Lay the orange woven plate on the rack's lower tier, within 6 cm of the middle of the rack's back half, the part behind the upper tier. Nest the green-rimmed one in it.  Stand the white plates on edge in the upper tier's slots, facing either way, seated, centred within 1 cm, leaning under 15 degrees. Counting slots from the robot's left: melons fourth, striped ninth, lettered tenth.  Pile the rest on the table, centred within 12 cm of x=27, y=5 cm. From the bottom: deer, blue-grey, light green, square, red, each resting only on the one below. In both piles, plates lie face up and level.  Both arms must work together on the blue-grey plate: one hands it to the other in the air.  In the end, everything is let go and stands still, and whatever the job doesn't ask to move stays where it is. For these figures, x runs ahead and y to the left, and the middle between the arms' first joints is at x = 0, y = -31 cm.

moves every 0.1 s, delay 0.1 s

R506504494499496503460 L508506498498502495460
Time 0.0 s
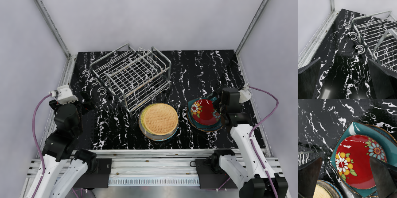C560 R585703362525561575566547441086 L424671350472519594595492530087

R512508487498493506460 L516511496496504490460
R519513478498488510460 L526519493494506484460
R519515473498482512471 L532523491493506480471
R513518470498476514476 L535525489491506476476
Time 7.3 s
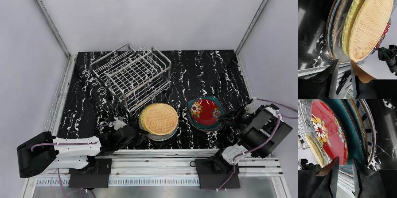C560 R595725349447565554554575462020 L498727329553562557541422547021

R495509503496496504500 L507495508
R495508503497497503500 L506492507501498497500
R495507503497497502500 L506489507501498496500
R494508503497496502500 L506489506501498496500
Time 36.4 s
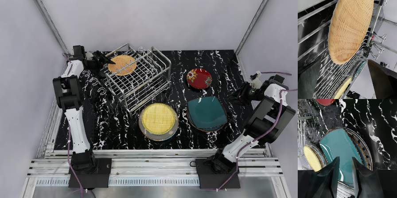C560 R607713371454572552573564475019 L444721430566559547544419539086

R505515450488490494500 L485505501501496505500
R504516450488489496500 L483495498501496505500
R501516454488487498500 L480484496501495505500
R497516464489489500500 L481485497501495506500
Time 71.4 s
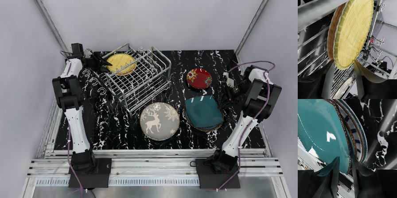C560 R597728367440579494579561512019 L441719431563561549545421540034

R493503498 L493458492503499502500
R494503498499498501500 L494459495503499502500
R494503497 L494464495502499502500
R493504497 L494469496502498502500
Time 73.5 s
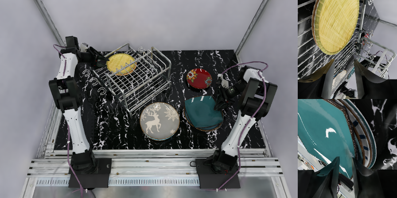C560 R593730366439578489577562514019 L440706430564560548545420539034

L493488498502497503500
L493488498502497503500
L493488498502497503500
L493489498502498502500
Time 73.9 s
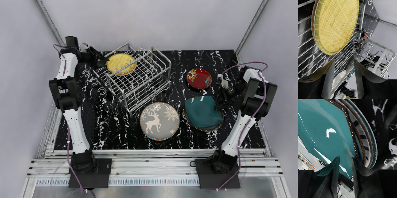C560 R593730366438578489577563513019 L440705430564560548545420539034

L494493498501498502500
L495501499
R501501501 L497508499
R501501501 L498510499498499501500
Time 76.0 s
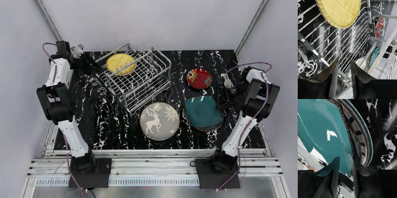C560 R595729366438578493577562511019 L436699407561562549567426510021

R508496504502500498500 L501506459520518519500
R509496504502500498500 L505508460519518519500
R509496504503500498500 L509508462519517519500
R509495504503500498500 L515509465519518519500
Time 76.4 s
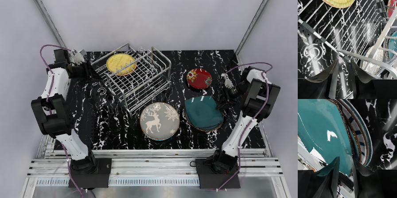C560 R595729366438578493577562511019 L437698393560563550576436489021

R509496504502500498500 L520510466519518519500
R509496504502500498500 L516510479514514514500
R509496504502500498500 L517511481513513514500
R509496504503500498500 L518512482514512514500
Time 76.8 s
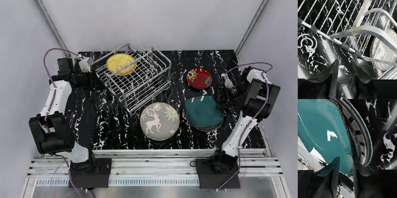C560 R595729366438578493577562511019 L443697381558563552581452466021

R509495504503500498500 L515516484509510512500
R508496503 L520513480511511512500
R508496503 L520510482513512514500
R508496503 L516515485510509512500
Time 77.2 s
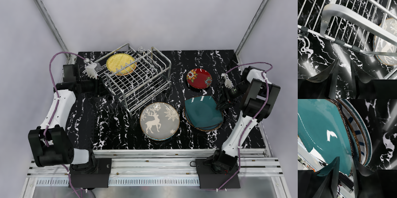C560 R595729366438578493578562511019 L448698374557562553581466452021

R508496503 L521514482511511513500
R508496503 L521513483512511513500
R508496503 L516515487509508511500
R507496503 L521515483510510512500
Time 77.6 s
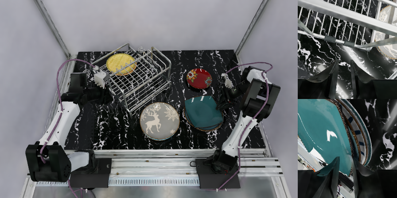C560 R596729366438579494578562511019 L457700364558562553576483437021

R506497503 L521514484512510514500
R502497501 L516516488509507512500
R496495499 L519515484511509513500
R493494499499500503500 L518515486513509514500
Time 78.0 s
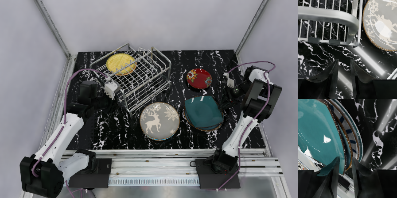C560 R599729367442581496580558513019 L463702357558561553569497428021

R493494498498501503500 L522519479515511516500
R492494498498501503500 L526518475516514517500
R492494498498501503500 L523516478517512517500
R492494498498501504500 L522515480517511517500
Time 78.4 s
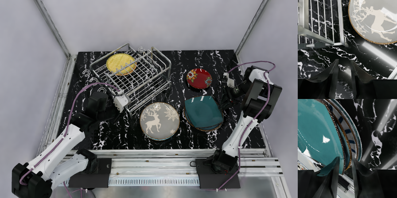C560 R600729367442581496580558514019 L472705347560561552554517418021

R492493498498501504500 L521516480518511516500
R492494498498501504500 L521516479518511516500
R492494498498501504500 L520515479519510516500
R491494497498501504500 L521513480519510515500
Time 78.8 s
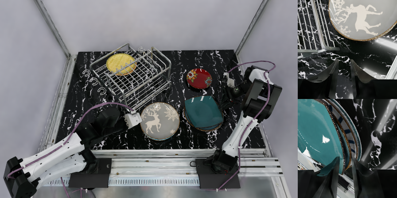C560 R600729367442582496580558514019 L481709335562561550534537413021

R491494497498501504500 L521513480520510515500
R491494497498501504500 L520514481520509515500
R491494497498501504500 L519515481521509515500
R491494497498501504500 L519514482522509514500
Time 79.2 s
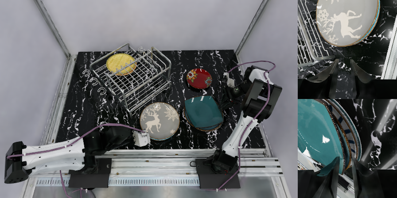C560 R600729367442582496580558514019 L489712325564560548512554417021

R491494497498501504500 L517513485523509513500
R492494497498501504500 L516511487523509512500
R492494498498501504500 L513510492523510512500
R493495498499501503500 L512509495523510512500
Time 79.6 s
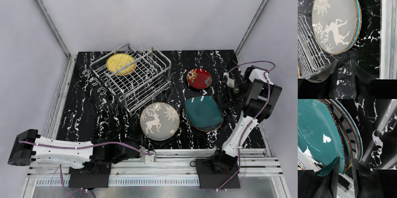C560 R599729367441581495580559513019 L494716318564560549491569428021

R495496499 L510510502521508512500
R496497500 L510509505519507511500
R496497500 L509511511514503511500
R495497500 L508512512511500510500
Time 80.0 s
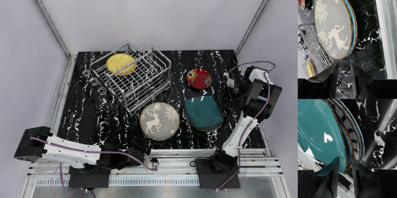C560 R599729367441580495579559513019 L497718317562559552478576439021

R496497500 L506510511508498508500
R496497499 L506507512506496506500
R496497499 L508503512505495504500
R496497499 L509502512504495503500
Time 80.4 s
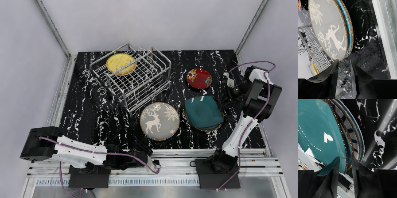C560 R599729367441580495579559513019 L497723319557562554469577444021

R496497500 L510500510504495502500
R496497499 L510500510504495502500
R496497499 L510500510504495502500
R496497499 L510501511504494503500
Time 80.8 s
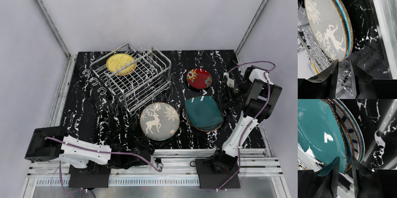C560 R599729367440580496579560513019 L498725320554564555467576444021

R496497499 L508499509503495502500
R497497499 L507498508503496501500
R497497499 L505497506503496500500
R497497499 L504498505503497500500
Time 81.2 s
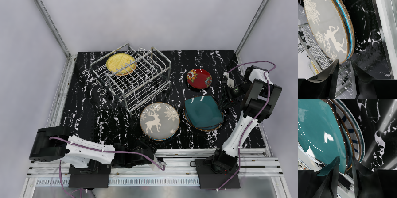C560 R599729367440580496579560513019 L500725322552564556467576443021

R497497499 L504498505503497500500
R497498499 L504498505503497501500
R497498499 L504498505503497501500
R498498499 L504498505503497500500
R498498499 L504499505503497500500
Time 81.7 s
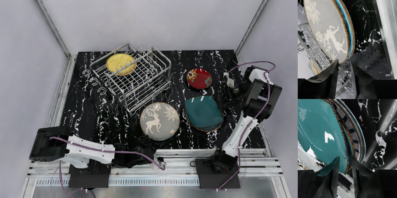C560 R598728367440580496579560512019 L500725322552564556467576443021

R499498499 L504499505503497501500
R499498499 L504499505503497501500
L504499505503497500500
R499499499 L504499505503497500500
L504499505503497500500
L504499505503497500500
L504499505503497500500
L504498504503497500500
L503497503502498500500
L502496502
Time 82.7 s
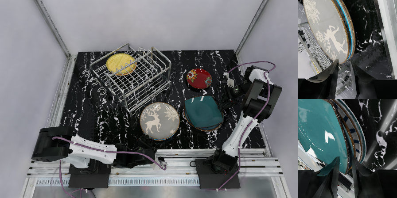C560 R598728367440580496579561512019 L500725323550564558467577444021

L501498501
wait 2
R498501500499500500500 L502502502501499501500
R497503500498499501500 L503506503501498503500
R495506500497499501500 L504510504501498505500
R494508499497498501500 L504512504500498506500
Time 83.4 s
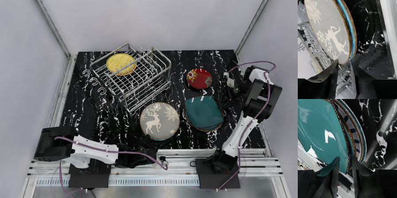C560 R598728367439579496579561512019 L501727323548565559466576445021

R493510500496498502500 L504511504500498505500
R492512499496497502500 L504510504500498504500
R493512499496498502500 L503507502500499503500
R493514498495498502500 L501504501
